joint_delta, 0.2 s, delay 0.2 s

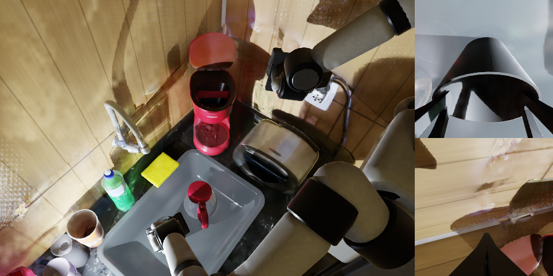R joints -142 16 -115 -109 -21 -42 -86, 353 -156 519, 55 -80 -25, -7 25 -96, 0. L joints -30 58 -60 -88 -120 -30 -3, 406 281 72, 34 -14 -93, 38 93 0, 70. Camera 114 440 1064, 35 -43 -83, -78 -62 0

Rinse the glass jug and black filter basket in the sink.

L447572479397563464469515
